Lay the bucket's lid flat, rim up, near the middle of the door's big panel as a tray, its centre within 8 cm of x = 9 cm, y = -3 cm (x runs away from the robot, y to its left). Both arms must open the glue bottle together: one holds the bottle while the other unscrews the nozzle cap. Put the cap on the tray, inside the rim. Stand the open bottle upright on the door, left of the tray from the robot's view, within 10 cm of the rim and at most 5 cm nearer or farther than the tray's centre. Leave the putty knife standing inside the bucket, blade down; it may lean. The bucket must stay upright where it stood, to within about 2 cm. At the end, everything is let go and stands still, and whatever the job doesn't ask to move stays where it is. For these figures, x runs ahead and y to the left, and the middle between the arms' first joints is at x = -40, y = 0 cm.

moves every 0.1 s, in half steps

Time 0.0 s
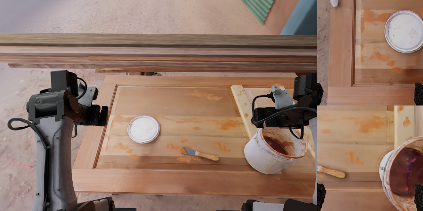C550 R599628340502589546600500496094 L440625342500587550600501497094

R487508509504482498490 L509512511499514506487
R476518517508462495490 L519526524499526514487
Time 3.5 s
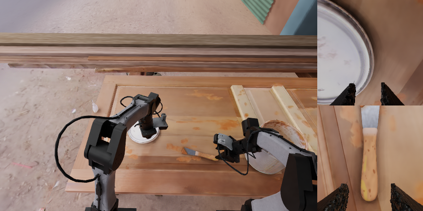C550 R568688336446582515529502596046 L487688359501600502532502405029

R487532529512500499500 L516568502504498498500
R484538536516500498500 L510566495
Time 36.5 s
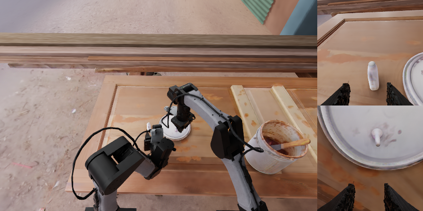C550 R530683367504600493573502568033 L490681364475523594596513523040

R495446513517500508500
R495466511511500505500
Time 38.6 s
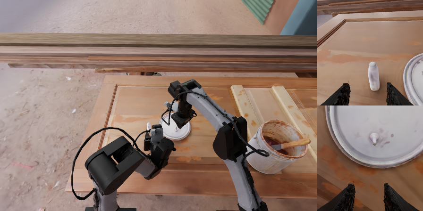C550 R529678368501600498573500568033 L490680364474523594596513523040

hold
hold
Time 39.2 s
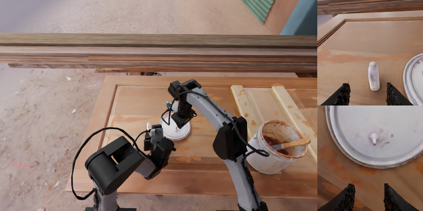C550 R529677368501600498573500568033 L490680364474523594596513523040

done
